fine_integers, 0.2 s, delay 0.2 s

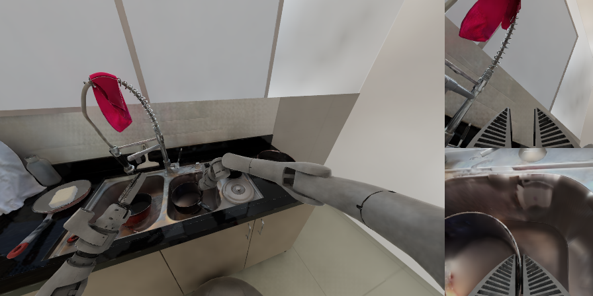R 618 162 -73, 39 37 -84, 45 -88 -18, 7. L 425 353 210, 85 -31 44, -50 -74 44, 34. Base. Camera 51 26 559, 87 0 -50, 0 -100 0
61800,16176,-7320,-26974,-5811,-6969,684,42524,35350,20977,13655,1151,19909,3380,0,0,0

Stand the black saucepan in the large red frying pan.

62097,15902,-26,-26954,-5788,-6974,0,42527,35346,20967,13679,1167,19888,3536,-1,2,6
